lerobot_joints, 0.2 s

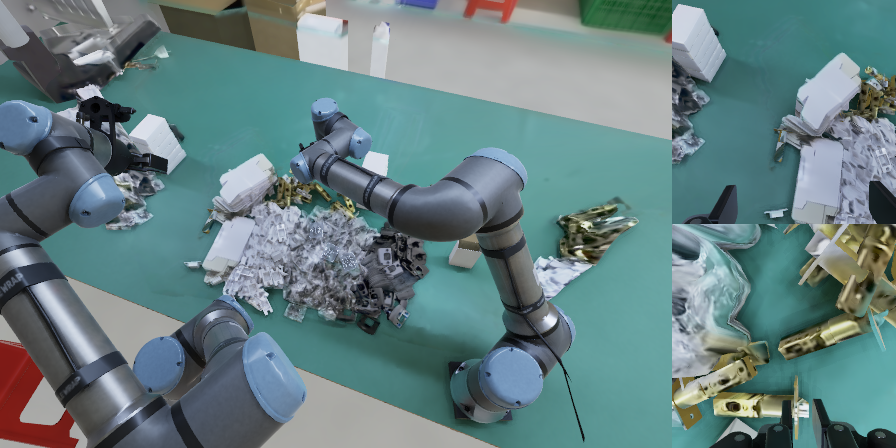R joints -47 -132 -69 -73 87 -69, 632 17 82, -2 -9 -100, 93 37 -5, 18. L joints -45 -53 -110 -86 69 42, 376 428 439, 49 -2 -87, -3 -100 1, 88. Camera -142 -27 1057, 53 3 -85, 3 -100 -2
{"right_j1.pos": -46.6, "right_j2.pos": -132.4, "right_j3.pos": -68.7, "right_j4.pos": -73.2, "right_j5.pos": 86.9, "right_j6.pos": -68.5, "right_grip.pos": 21, "left_j1.pos": -45.3, "left_j2.pos": -52.8, "left_j3.pos": -109.8, "left_j4.pos": -86.2, "left_j5.pos": 69.0, "left_j6.pos": 41.6, "left_grip.pos": 100}

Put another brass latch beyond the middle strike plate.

{"right_j1.pos": -46.5, "right_j2.pos": -132.6, "right_j3.pos": -68.8, "right_j4.pos": -73.2, "right_j5.pos": 86.9, "right_j6.pos": -68.6, "right_grip.pos": 21, "left_j1.pos": -45.3, "left_j2.pos": -52.8, "left_j3.pos": -109.8, "left_j4.pos": -86.2, "left_j5.pos": 69.0, "left_j6.pos": 41.6, "left_grip.pos": 100}
